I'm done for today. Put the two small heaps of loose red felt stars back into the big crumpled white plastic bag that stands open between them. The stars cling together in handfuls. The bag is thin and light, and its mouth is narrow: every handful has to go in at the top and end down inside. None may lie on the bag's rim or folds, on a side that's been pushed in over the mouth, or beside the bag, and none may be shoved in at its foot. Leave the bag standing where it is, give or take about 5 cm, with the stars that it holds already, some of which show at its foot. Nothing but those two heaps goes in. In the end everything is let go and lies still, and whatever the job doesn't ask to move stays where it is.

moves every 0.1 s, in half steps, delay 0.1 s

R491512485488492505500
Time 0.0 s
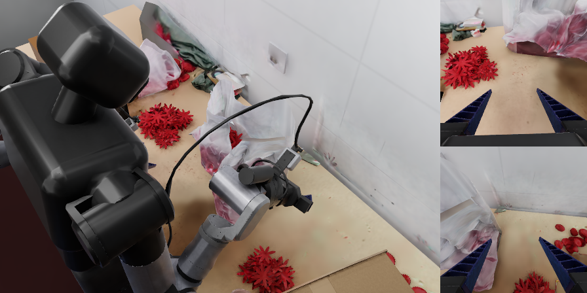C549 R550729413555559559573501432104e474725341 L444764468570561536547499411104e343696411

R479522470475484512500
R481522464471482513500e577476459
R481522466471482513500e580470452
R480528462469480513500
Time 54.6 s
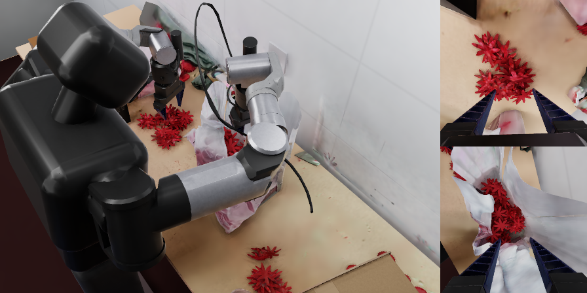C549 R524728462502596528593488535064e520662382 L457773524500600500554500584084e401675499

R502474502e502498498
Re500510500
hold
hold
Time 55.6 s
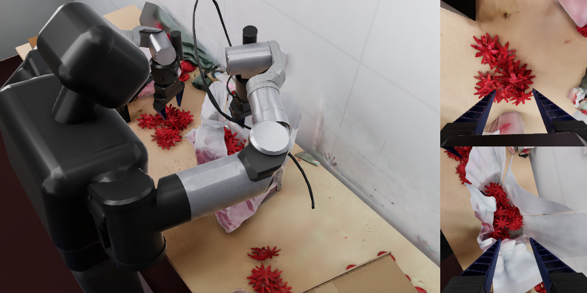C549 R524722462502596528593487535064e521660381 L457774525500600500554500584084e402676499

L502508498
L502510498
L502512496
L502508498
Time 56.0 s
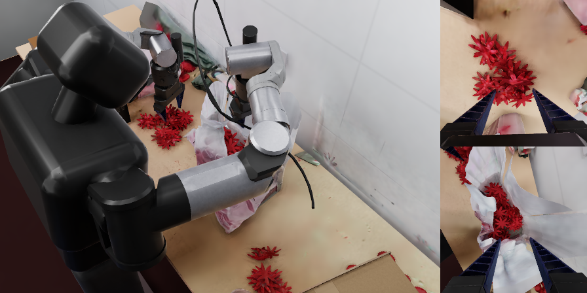C549 R524722462502596529593487535064e521660381 L457776524500600500554500584084e402677499

L502508498
L502510498
L502512496
L502508498
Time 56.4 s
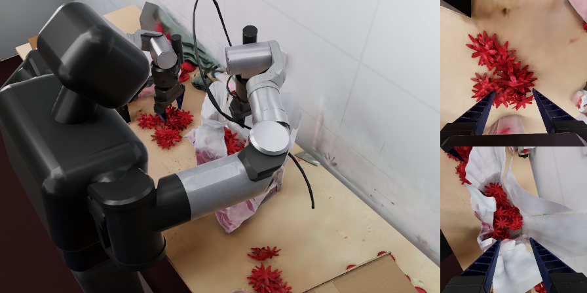C549 R524722462502596529593487535064e521660381 L457777524500600500554500584084e403678498

L502508498
L502510498
L502512496
L502508498
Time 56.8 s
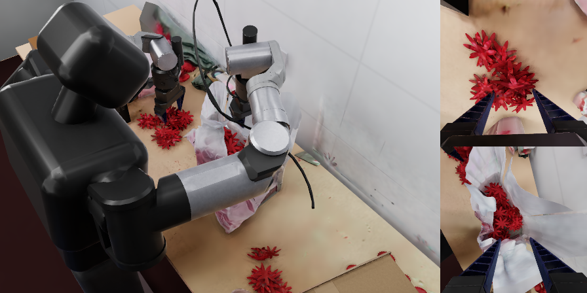C549 R524722462502596529593487535064e521660381 L457779524500600500554500584084e403679498

L502508498
L502510498
L502512496
L502508498
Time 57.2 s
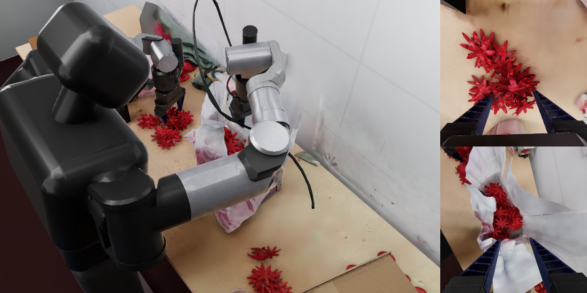C549 R524722462502596529593487535064e521660381 L457781524500600500554500584084e404680497

L502508498
L502510498
L502512496
L502508496
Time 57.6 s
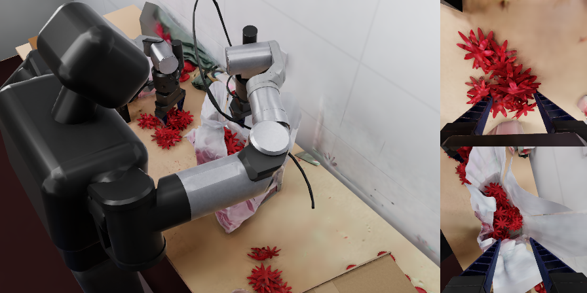C549 R524722462502596529593487535064e521660381 L457782524500600500554500584084e405681497

L502508498
L502510498
L502512496
L502508496
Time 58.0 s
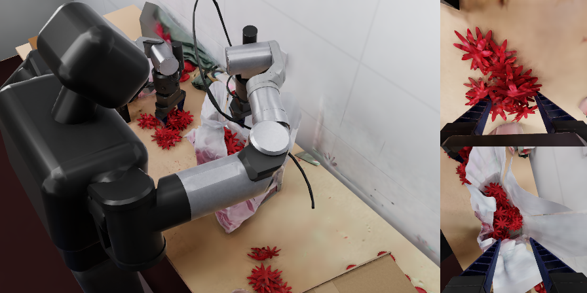C549 R524722462502596529593487535064e521660381 L457784524500600500554500584084e405682497

L500500500
hold
L500498500
hold
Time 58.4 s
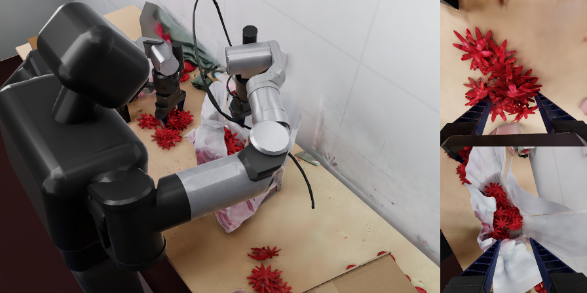C549 R524722462502596529593487535064e521660381 L457784524500600500554500584084e406682497

L500500500500500500460
L500500498500500500460
L504500502502500500460
L502500498500500500460
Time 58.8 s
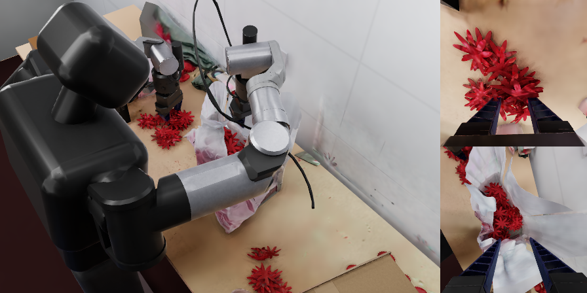C549 R524722462502596529593487535064e521660381 L457784525500600500554500584048e405682497

L502500498500500500460
L502500498500500500460
L502500498500500500460
hold
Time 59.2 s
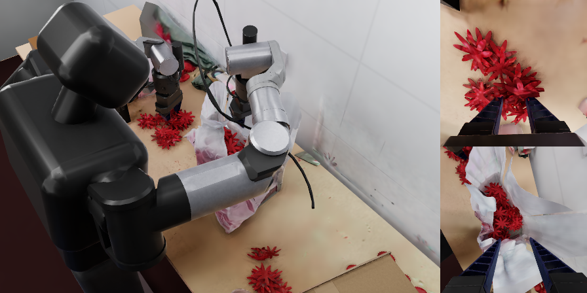C549 R524722462502596529593487535064e521660381 L457784525500600501553500584045e405681497

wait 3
L500478500
L500454500
L502442502
L504442500
L504466500
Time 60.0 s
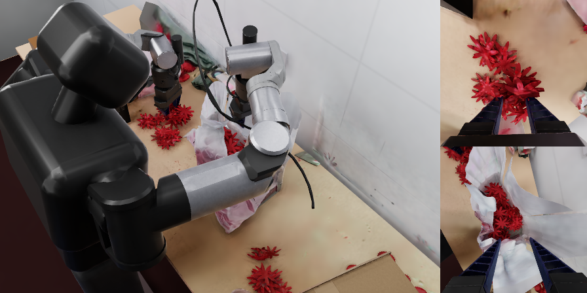C549 R524722462502596529593487535064e521660381 L456776524499600501554500584045e403677498

L504488502
hold
hold
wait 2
R501452486500502500540 L500460500
